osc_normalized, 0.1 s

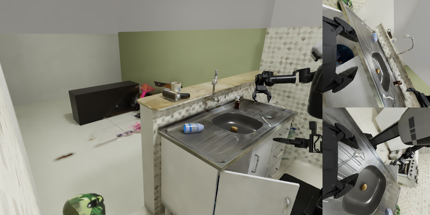R 422 -96 804, -50 55 -67, 74 67 0, 92. L 150 340 732, 96 7 -26, -5 -91 -42, 92. Camera -187 1546 1346, 72 -60 -36, -64 -77 0

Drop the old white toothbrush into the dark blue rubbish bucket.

[0.000, 0.000, 0.000, 0.000, 0.000, 0.000, -0.99, -0.001, -0.009, 0.022, -0.002, -0.009, -0.002, -1.00]
